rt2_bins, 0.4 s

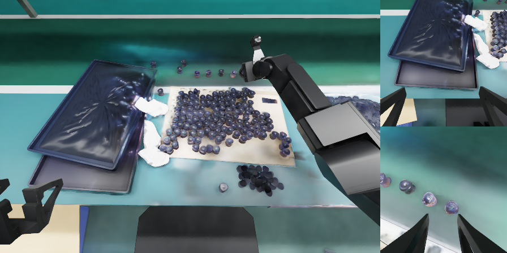R 735 -190 48, 65 24 -72, 34 -94 0, 39. L 277 323 200, 71 0 -70, 0 -100 0, 99. Base. Camera 218 25 522, 49 1 -87, 0 -100 -1

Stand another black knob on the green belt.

0 82 124 131 129 128 125 155 128 128 128 128 128 128 2 128 128 128
